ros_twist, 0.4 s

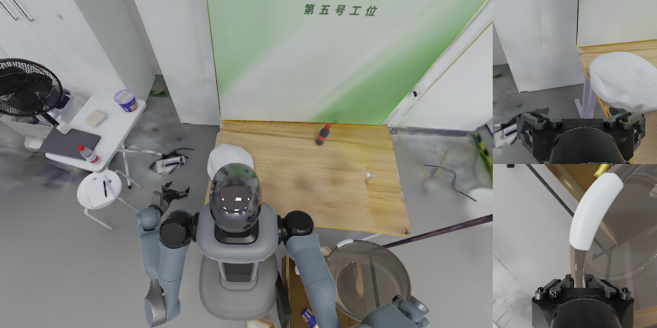R -229 -717 178, 8 -51 -86, 72 62 -31, 17. L 305 328 143, 79 -23 -57, -26 -96 2, 103. Camera -176 -24 1310, 47 0 -88, 3 -100 2

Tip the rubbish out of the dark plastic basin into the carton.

right_twist: {linear: {x: 0.188, y: 0.007, z: 0.079}, angular: {x: 0.67, y: -0.73, z: 0.16}}
right_gripper: {position: 0.000}
left_twist: {linear: {x: 0.000, y: 0.000, z: 0.000}, angular: {x: 0.00, y: 0.00, z: 0.00}}
left_gripper: {position: 0.103}
